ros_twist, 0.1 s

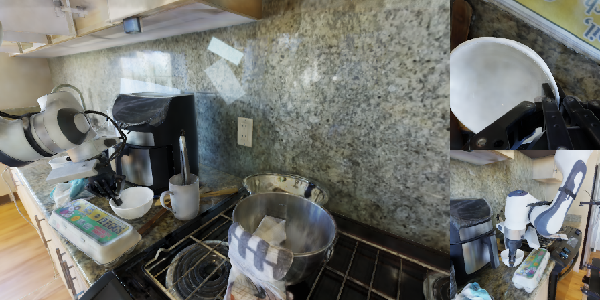R 537 175 44, 23 -14 -96, -56 79 -25, 7. Camera 304 -472 427, 72 61 -33, 65 -76 0

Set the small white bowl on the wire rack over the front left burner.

twist: {linear: {x: -0.004, y: -0.002, z: 0.077}, angular: {x: -0.01, y: -0.01, z: 0.02}}
gripper: {position: 0.000}
